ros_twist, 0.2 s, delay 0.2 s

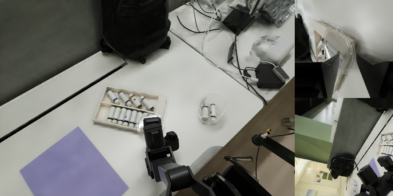R 354 -195 31, 58 -39 -71, -59 40 -70, 35. Camera 155 2 772, 39 -34 -85, -66 -75 0

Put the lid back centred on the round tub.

twist: {linear: {x: 0.001, y: 0.003, z: 0.048}, angular: {x: -0.24, y: -0.36, z: 0.01}}
gripper: {position: 0.036}
